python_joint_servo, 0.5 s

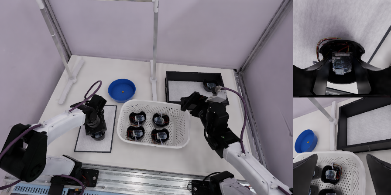R joints 23 56 31 12 10 29, 327 -180 210, 95 20 -24, 9 -90 -42, 86. L joints -18 77 40 -40 -13 -37, 212 254 38, 27 12 -96, 37 -93 -2, 42. Camera -128 1 874, 56 3 -83, 9 -100 3
right.servo_j([0.399, 0.984, 0.537, 0.202, 0.176, 0.507])
right.gripper.move(0.086)
left.servo_j([-0.307, 1.345, 0.690, -0.696, -0.219, -0.648])
left.gripper.move(0.042)

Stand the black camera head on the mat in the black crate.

right.servo_j([0.713, 1.134, 0.671, 0.087, 0.395, 0.548])
left.servo_j([-0.305, 1.141, 0.687, -0.707, -0.219, -0.641])
left.gripper.move(0.041)
